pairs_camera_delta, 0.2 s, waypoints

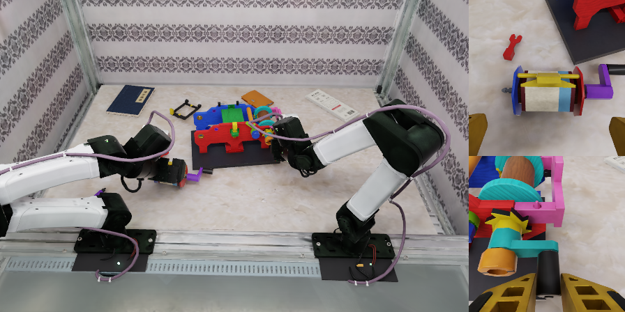R 146 -35 1110, -8 -21 98, 100 -7 7, 16. L -199 30 1003, 16 4 99, 98 14 -17, 92. Camera 820, 0 -73 -69

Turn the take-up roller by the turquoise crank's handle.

R: position x=-4 y=+20 z=+12 rotation rx=-1.0 ry=-1.1 rz=-1.7 grip=-7 | L: position x=+0 y=+0 z=+0 rotation rx=-0.1 ry=+0.1 rz=+0.0 grip=+1
